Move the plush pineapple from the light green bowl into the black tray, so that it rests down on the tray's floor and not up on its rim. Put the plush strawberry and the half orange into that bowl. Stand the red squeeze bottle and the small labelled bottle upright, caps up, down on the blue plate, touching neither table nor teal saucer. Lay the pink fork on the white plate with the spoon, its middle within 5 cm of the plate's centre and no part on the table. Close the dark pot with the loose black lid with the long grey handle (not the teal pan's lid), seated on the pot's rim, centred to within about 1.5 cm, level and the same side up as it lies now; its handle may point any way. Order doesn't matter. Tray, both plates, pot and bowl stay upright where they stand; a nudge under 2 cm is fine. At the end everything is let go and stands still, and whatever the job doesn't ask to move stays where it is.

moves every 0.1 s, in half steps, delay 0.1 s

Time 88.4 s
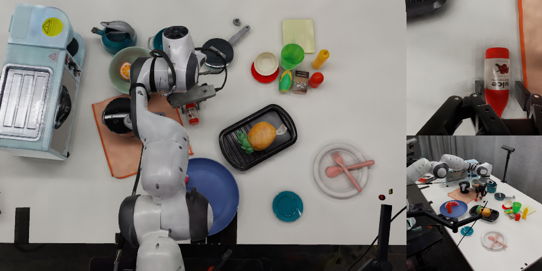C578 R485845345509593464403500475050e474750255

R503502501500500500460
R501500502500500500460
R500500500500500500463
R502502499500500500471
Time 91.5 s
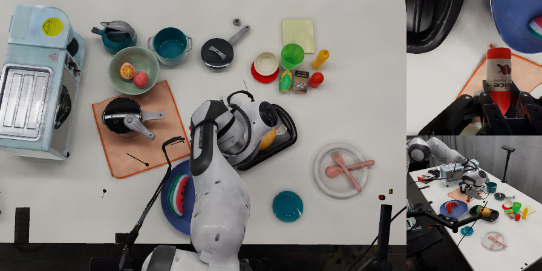C578 R490827314446584500443463427029e495702222

R507492451529488527490
R507492451528488525490
R508494450529488524490
R509492451531490526490
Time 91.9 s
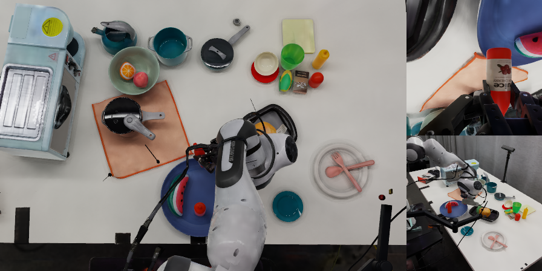C578 R492827303431572510457470415029e500700215

R509492451531492526490
R510492449532492525490
R508492452533492522490
R510496453533494522490
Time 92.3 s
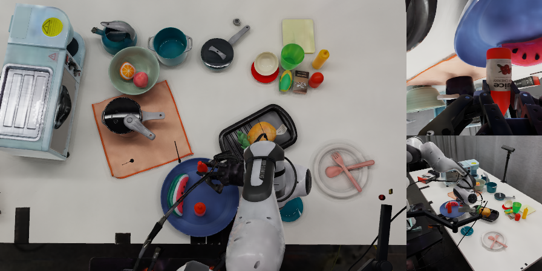C578 R494826291419556518467483407029e506700211

R513498456530494521490
R510498475519498514490
R505510492512500507490
R499516503508498502490
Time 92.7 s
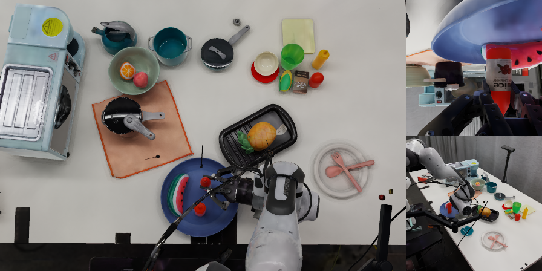C578 R495827283412542524472495404029e512702210

R502522499507500503490
R507520500505500504490
R508512502505500504490
R507508503e521514496
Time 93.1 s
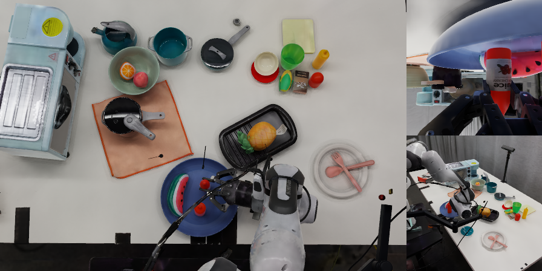C578 R495831281411540524472498404029e515705211

R506510501504500502490e523512492
R507510500
R504510500504500502490
R502504503
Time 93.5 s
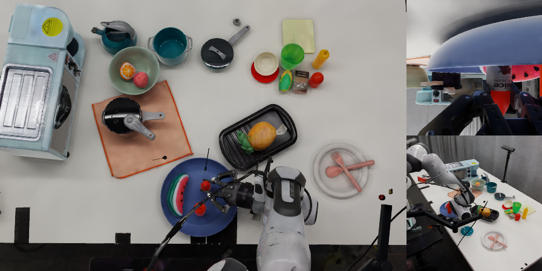C578 R495834281411538525473499404029e519707211

R503502505
R505502504
R505502504
R505502504
R505502504
R505502504
R504502502
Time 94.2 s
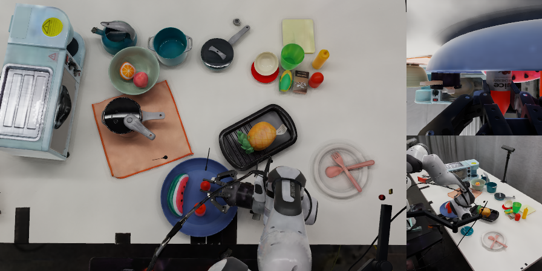C578 R495834281411537525473499404029e519707211

R502502503
hold
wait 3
R500500500500500500521
R500500500500500500521
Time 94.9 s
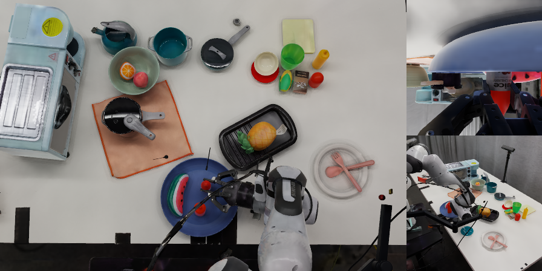C578 R496834281411537525473500404029e519708211

R500500500500500500521
R497496499501500502514
R498494501
R500496500
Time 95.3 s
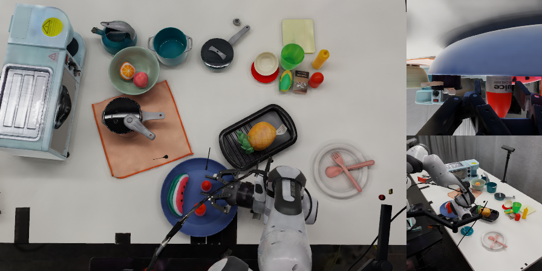C578 R496834281411537525473500404050e519708211

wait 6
R514486496
R528474492
R540446489
R539428487
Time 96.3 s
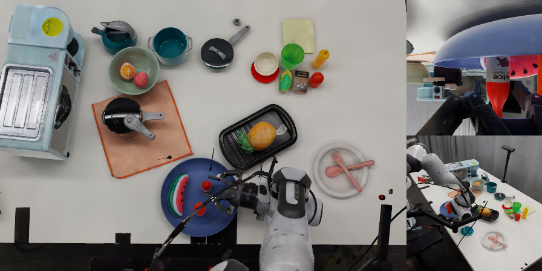C578 R500830280411537526472500404050e518706209

R522414493
R505412497
R496450498
R497488499
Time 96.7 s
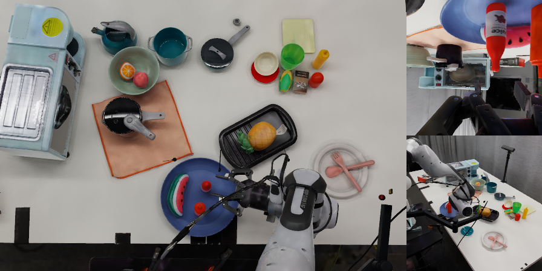C578 R504813279411537525473500404050e512699203

R500512500
R501508502
R502500503
hold
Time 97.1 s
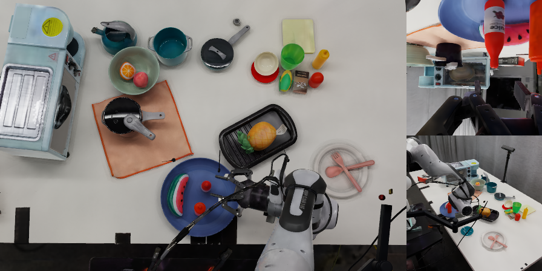C578 R503813279411537525473500404050e512698202

hold
hold
hold
hold
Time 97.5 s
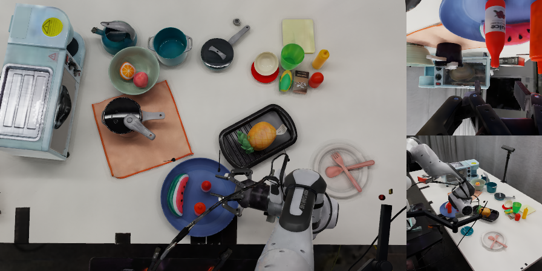C578 R503813279411537525473500404050e511698202

hold
hold
hold
hold
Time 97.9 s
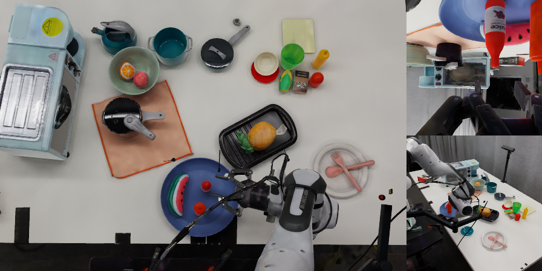C578 R503813279411537525473500404050e512698202

hold
hold
hold
hold
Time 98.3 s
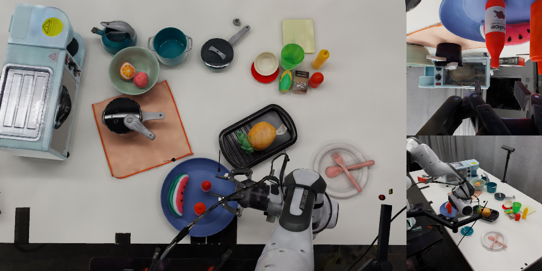C578 R503813279411537525473500404050e512698202

done
